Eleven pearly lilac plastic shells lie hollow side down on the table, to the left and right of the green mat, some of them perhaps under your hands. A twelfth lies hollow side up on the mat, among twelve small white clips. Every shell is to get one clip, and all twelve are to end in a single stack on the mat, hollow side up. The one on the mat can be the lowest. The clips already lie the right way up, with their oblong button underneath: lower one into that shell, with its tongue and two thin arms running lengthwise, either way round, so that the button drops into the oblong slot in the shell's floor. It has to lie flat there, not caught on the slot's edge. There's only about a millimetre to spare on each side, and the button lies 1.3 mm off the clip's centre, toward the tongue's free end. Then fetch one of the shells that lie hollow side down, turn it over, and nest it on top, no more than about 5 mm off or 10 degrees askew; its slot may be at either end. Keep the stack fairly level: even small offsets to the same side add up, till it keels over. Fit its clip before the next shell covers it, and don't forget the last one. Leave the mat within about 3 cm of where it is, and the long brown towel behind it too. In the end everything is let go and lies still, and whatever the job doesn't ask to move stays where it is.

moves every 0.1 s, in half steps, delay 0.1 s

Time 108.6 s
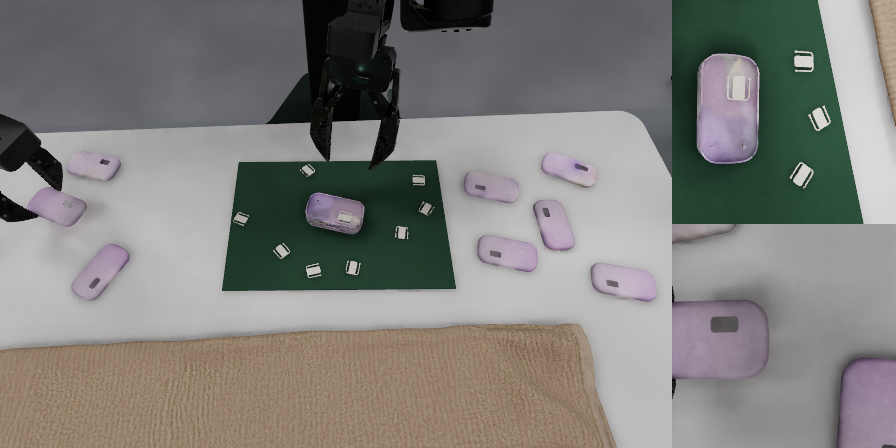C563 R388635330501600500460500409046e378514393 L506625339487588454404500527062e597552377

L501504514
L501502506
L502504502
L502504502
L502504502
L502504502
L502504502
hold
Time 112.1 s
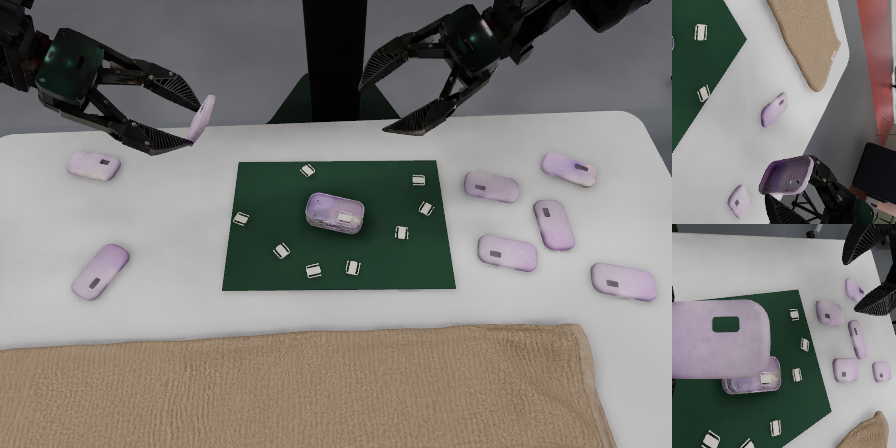C563 R460603341585553495482519403046e373519407 L511600343413537468457472586062e628534409

R573486516499496474490 L510480501492516515500
R569488511499496476490 L510482501492516515500
R567492513498498478490 L506482501490516515500
R569490513499498476490 L502480502490516515500
R569490515499496476490 L502480502492516515500
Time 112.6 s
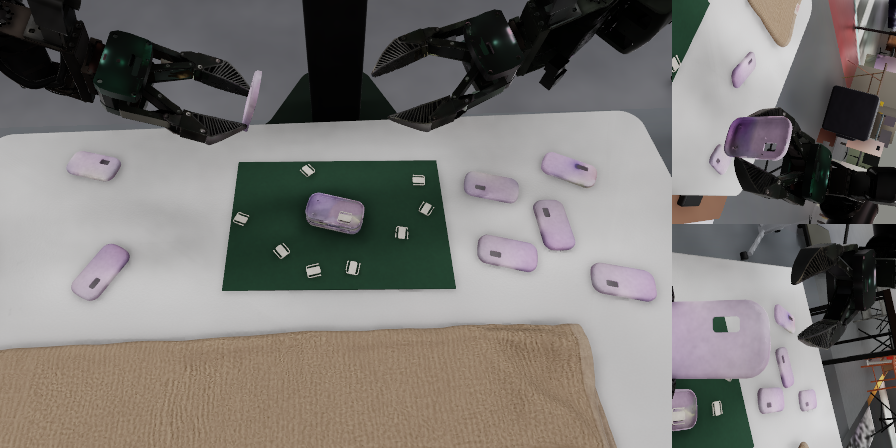C563 R478598343595532496490519402046e376524399 L513594345405522480475474593062e628535408

R569494513499496476490 L494480501492516515500
R569494511499498476490 L488482501492514517500
R563494509500498478490e527548473 L484484500492514515500
R542496506499498486490e518536486 L490492499495508510500
R534496502499500488490 L488492495495506508500
